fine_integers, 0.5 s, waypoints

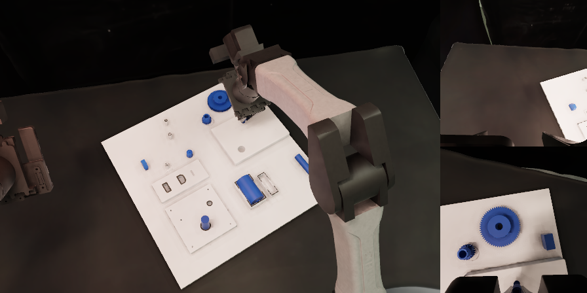R 469 -177 43, 40 6 -92, 16 -99 0, 10. L 340 245 219, 75 0 -66, -1 -100 -1, 72. Camera -4 -3 809, 47 -12 -87, -25 -97 0
46871,-17683,4284,-30386,-2385,-6350,980,33969,24531,21930,-28508,193,-12973,7191

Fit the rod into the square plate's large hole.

39780,-12855,9355,-30026,-5001,-5799,0,33952,24530,21951,-28501,196,-12986,7201
